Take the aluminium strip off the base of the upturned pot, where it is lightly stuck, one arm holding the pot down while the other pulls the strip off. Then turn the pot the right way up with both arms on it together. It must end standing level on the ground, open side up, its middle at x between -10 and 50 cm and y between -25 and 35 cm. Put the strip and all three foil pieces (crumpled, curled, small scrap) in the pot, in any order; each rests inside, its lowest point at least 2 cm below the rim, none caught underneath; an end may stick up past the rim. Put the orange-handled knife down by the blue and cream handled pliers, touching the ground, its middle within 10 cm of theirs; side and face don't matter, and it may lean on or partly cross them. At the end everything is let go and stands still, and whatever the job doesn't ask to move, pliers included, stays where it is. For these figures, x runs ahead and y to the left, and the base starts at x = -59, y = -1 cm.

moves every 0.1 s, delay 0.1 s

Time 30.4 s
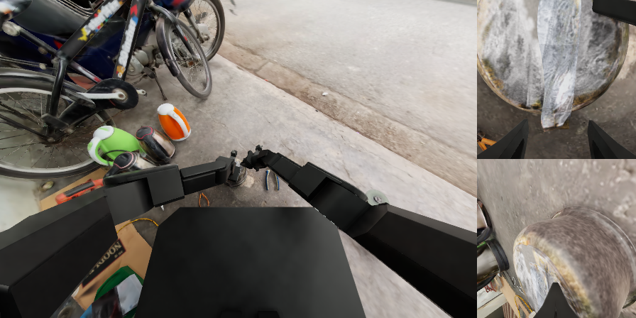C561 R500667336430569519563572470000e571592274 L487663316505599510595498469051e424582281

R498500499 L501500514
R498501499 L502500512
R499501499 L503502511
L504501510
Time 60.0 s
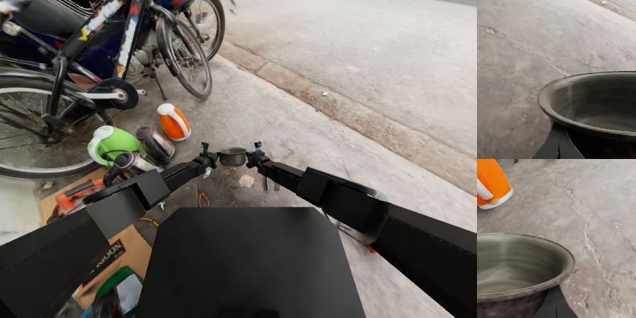C561 R508660351447541574585526547000e575589276 L471661351555541573584474452000e415585272

R489498504510496501500 L509492512512503498500
R489498505510496501500 L509493513511503498500
R490500501505497500500 L509494510507502499500
R490501500504497500500 L510494508506502499500
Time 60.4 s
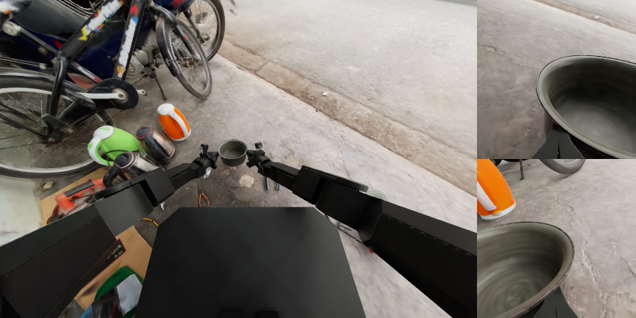C561 R508660355445530578584520551000e571589278 L471661353557530577582480447000e420585274

R490498501507497501500 L510492508508503498500
R490500501504497500500 L510493507505503499500
R490500499 L509493507
R490499497 L510492505
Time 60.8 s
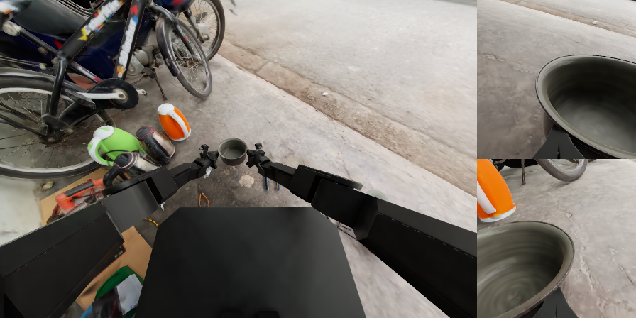C561 R508660355445526579583517553000e568589279 L471661354557526578582482445000e423585276

R490499497 L510492505502502499500
R490499497 L510492505502502499500
R490499497 L510492505502502498500
R490498497 L510491505502502498500
R490498497 L510491505
R490498497 L510491506
R490498497 L510491506
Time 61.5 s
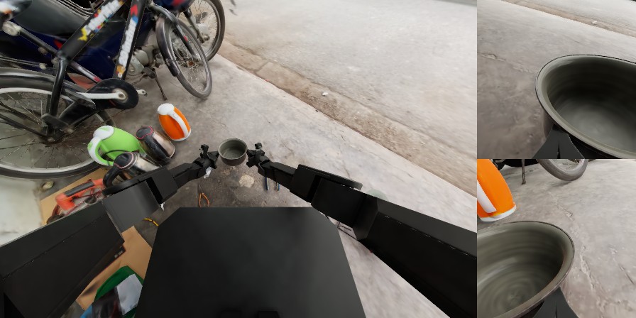C561 R508660355444526579583517553000e569588279 L471661354557526578582482445000e422585276

R490498497 L510491505
R490498497 L510491505
R490498497 L510491505
R490499492497497501500 L510492501498503498500
R490501488493496502500 L510493496495504498500
R489498481490495505500 L509491489492505496500
R488499476487494505500 L509493483489505495500
R488500473485493506500 L508494481487506494500
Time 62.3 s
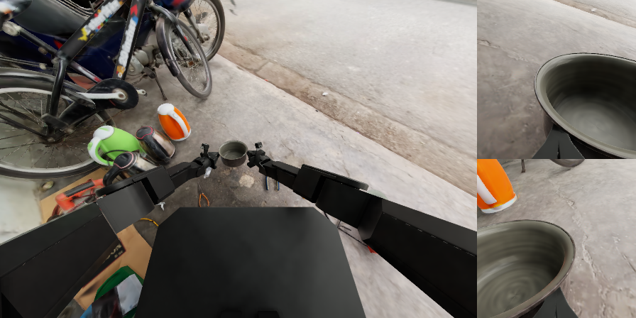C561 R508661353443535574582523553000e572588278 L471662352559536572580476445000e420584275

R490500476485493507500 L509494482486506493500
R490498480486494507500 L509493487487506493500
R490498482486494506500 L508493489488505494500
R490499483487495505500 L507496490489503495500
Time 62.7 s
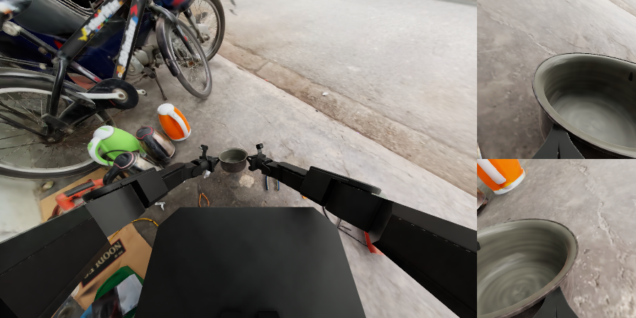C561 R508664345437548560577539550000e578588276 L471665344565548558576460449000e415584273

R490501484488497504500 L506496490490502496500
R491503484488498504500 L505498489490502496500
R491505481488498504500 L505500487490502496500
R492506481490498503500 L504502488491502497500
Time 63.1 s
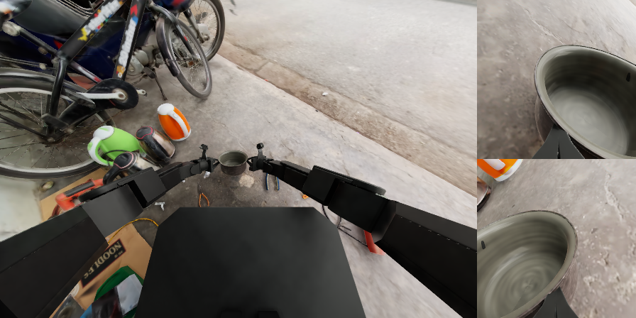C561 R508666341434557549575550542000e580588276 L472667340568556548574448456000e413583272

R492507482492498503500 L503504490492501498500
R492508484492498502500 L502505491493501498500
R493509484492498502500 L502506492493500498500
R494507489494499502500 L503504495496500498500
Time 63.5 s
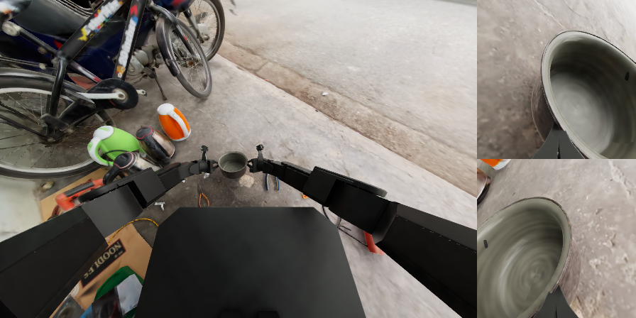C561 R507668337432560542574556539000e580588275 L471669336569561540573443461000e413583272

R495508490495500501500 L504503496497500499500
R496509491494500501500 L503504495496500499500
R497509490494500501500 L504503496495499498500
R498509491494500501500 L504504496495499498500
